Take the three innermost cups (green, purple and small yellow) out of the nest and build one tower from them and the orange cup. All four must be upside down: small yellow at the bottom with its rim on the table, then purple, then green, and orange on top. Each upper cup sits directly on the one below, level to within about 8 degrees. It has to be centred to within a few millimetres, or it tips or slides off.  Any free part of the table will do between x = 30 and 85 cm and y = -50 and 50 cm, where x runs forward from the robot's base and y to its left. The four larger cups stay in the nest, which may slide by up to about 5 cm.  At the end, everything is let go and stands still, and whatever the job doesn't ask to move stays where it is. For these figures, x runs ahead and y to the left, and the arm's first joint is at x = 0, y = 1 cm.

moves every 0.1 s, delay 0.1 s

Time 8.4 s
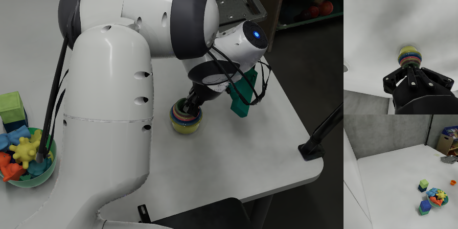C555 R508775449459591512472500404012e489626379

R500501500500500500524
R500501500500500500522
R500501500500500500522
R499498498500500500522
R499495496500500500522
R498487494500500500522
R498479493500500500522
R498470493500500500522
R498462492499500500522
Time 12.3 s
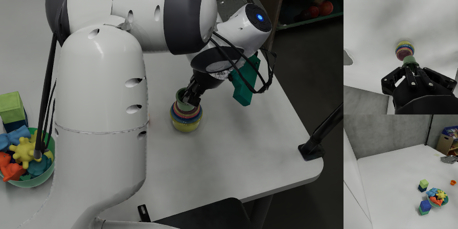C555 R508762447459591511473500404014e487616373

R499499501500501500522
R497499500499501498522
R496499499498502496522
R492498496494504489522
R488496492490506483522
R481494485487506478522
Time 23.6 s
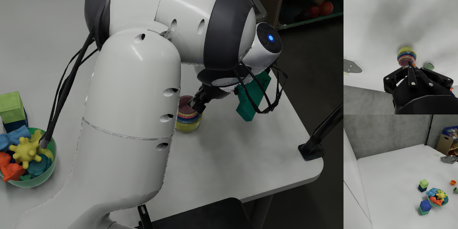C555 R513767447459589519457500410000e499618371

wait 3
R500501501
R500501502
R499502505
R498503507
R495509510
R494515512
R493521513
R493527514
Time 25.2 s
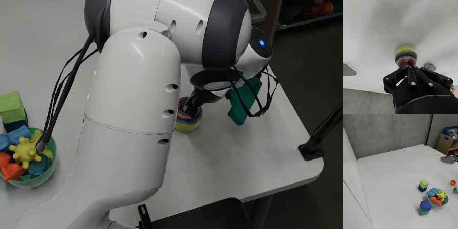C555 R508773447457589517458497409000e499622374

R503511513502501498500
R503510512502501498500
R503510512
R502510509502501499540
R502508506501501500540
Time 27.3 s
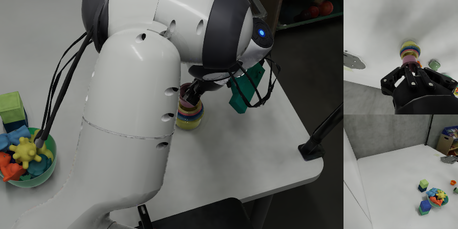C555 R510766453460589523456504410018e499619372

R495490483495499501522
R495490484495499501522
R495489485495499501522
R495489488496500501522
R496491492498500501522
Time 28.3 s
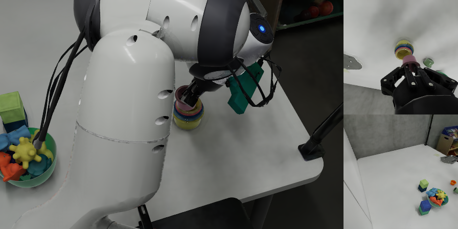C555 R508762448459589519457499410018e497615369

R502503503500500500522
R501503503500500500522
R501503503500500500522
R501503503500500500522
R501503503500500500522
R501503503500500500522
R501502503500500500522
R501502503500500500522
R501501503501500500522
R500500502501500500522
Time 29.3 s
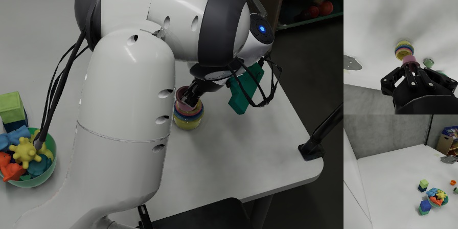C555 R508763449459589519457499410018e497616370

R500500501500500500522
R500499501500500500522
R500499500500500500522
R500500500500500500522
R499500499500500500522
R499500499500500500522
R501499500499500497522
R502499501498499495522
R507498505496498488522
R511496509495497481522
R516494514494497476522
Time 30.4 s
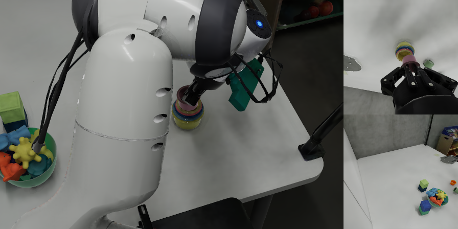C555 R510763449465593515459499409018e493616371

R517493518493497474522
R520492520493497473522
R524493522493497472522
R527496522493497472522
R529499523493497472522
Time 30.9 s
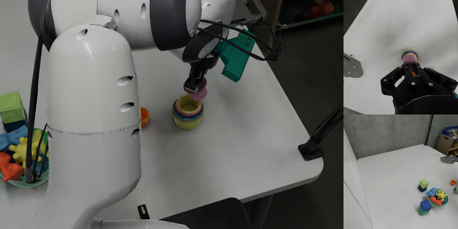C555 R516759455497600503464502407018e479618374

R529502523493496472522
R528504523492496473522
R528508523492496473522
R528512524492496473522
R528521524492496472522
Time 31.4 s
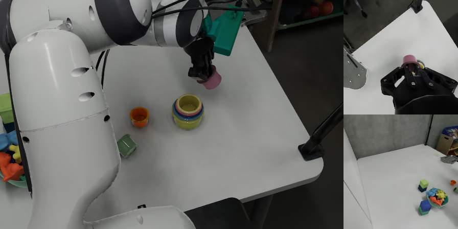C555 R524758461527596496470504405018e466627378

R528529524491496472522
R528538524491496473522
R527543525492496474522
R523537521494497479522
R521534520494497480522
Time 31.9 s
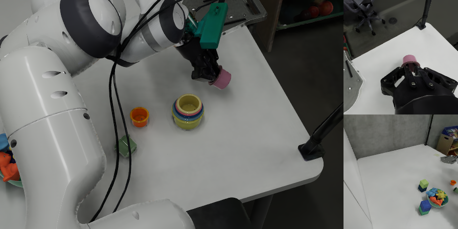C555 R532768468556582488476502403018e456648385

R518529518495497481522
R516524517495498483522
R511519513497498487522
R509517511497498489522
R509515509497499491522
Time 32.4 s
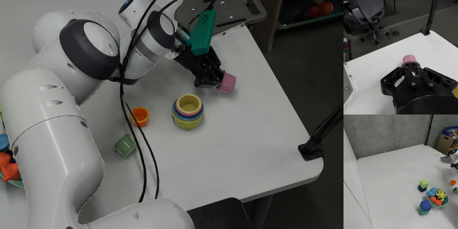C555 R537777472572568486479501402018e456668387

R508514507498499492522
R508514507498500493522
R508513505498500494522e520520503
R508514504499500496522e522515503
R507515504500501499522
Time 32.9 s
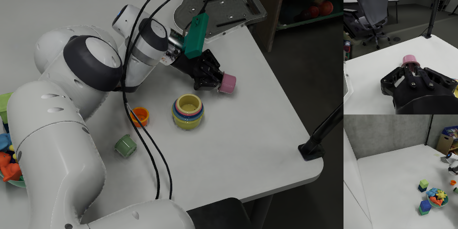C555 R539780474581558486482500402018e458678386

R505514502500502501522
R504511501500502502522
R502510500500502502522
R501509499500502503522
R501509498500502503522e513499503
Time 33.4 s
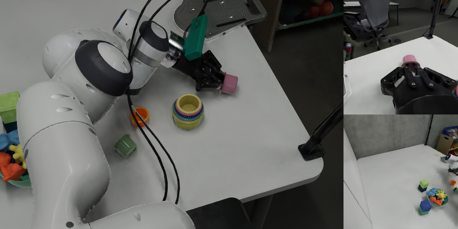C555 R540782475581556486482500402018e461680387

R501508498500502503481
R501508497500502503481
R501505498500502503481
R500502499500501503490
R498502499e507493503
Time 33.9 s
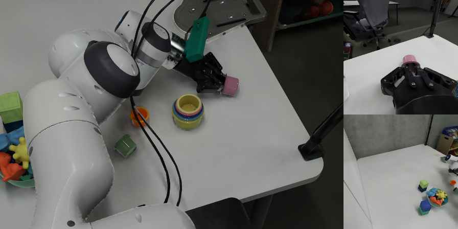C555 R540784475581557485482500402013e463681387

R497500499499500501493e504493502
R498499499
R499498499
R500500500
R500500500500500500500
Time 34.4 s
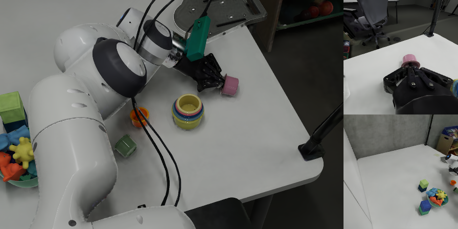C555 R540784475579559485481500402000e465679388

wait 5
R498500500
R496498501
R488495503
R482492504
R477489504
R474488503500500501500
R477489499500499506500e491469501
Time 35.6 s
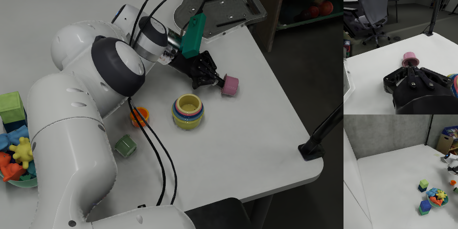C555 R534782477579560485481500402000e464676388

R481490494501499512500e495456502
R486490485501499519500
R490490480502498525500
R491489474502497528500
R488488468502496530500
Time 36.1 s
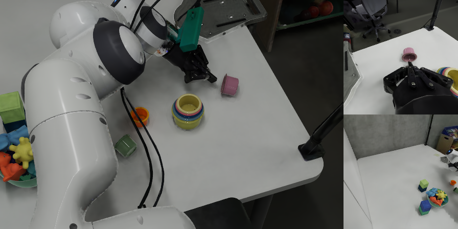C555 R529779477569572488483500402000e465665388

R485486464502496531500
R482484462501496532500
R481482461502496532500
R482481462502496532500
R483481462503497531500
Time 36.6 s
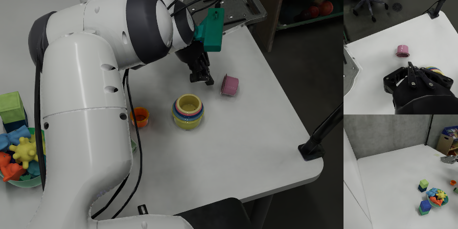C555 R526774471539592492487497401000e476642386

R485482462503497530500
R486484463504496530500
R486486463504496529500
R487489464504496529500
R488492464504497528500
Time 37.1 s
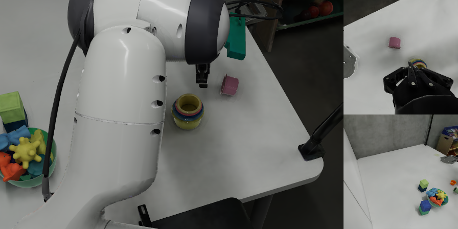C555 R521767462503600496492496400000e494626378

R488496464503497528500
R488499465502497527500
R490502471501498520500
R489506475501498519500
R487509477501498518500
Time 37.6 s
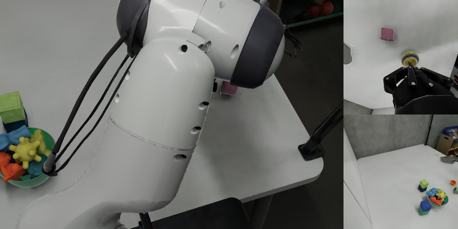C555 R518763454470595500497499400000e511622369

R487511480501499516500
R490515484500500513500
R492520486500500510500
R491521488500500508500
R492522491500500506500
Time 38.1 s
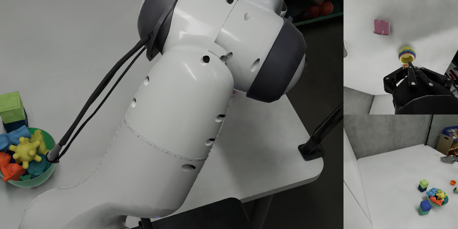C555 R515763451458591501499500400000e516623367

R493521492499501504500
R495518493499501503500
R497516494499501503500
R499515494
R500515494
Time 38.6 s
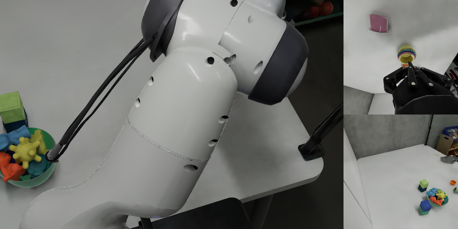C555 R513764451456590500500500400000e517624367

R500515494
R500515494
R501514494
R502511496
R502506499
hold
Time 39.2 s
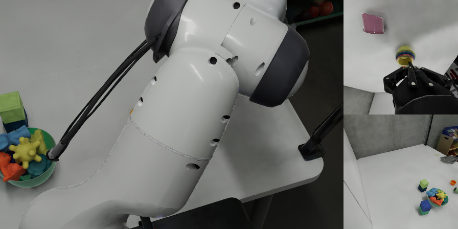C555 R513769449453589500498499400000e518626368

R500498502
R499497501
R499498500
R500498498
R501498497
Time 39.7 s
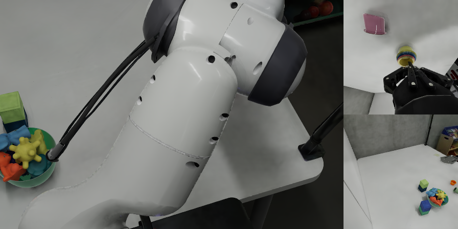C555 R513769450454589500499500400000e517627369

R501498497
R500498498
R500498498
R499497498
R499498498
R499498498
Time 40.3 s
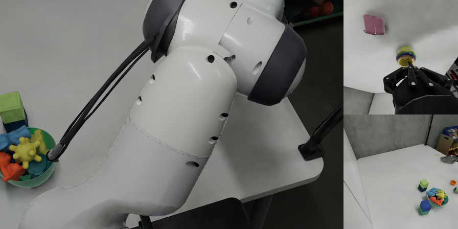C555 R513769450454589500499500400000e517627369

R499499498
R499499498
R499500498
R499500498
hold
hold
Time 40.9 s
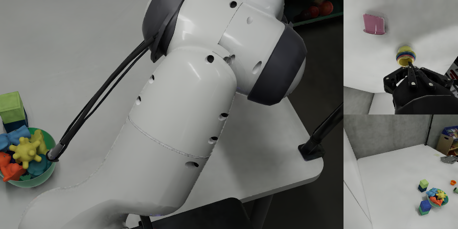C555 R513768449454589500499499400000e517626368

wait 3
R501500501
R501500502
R500502505
R500503507
R498509509
R496514511
R493521511
R491527511
R491529512
